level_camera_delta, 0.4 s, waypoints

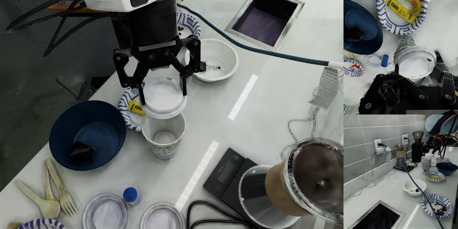R -14 353 220, 10 91 -39, 97 1 26, 75. Camera 540, 0 89 46, 100 0 0

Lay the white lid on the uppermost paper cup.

R502490464500500499485
